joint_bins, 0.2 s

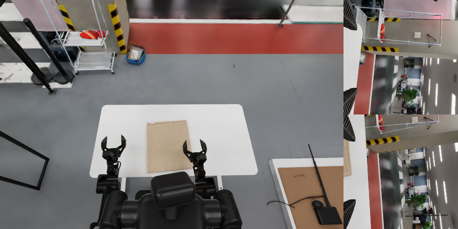R joints 25 0 7 -119 -3 1 -1, 468 -159 169, 99 9 -6, 9 -99 -10, 95. L joints 22 19 9 -113 24 -2 5, 494 372 183, 99 11 -2, 11 -99 7, 95. Camera -29 19 1353, 50 -3 -87, -1 -100 3

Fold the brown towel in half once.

129 128 128 119 129 145 127 235 132 129 125 115 128 145 137 235
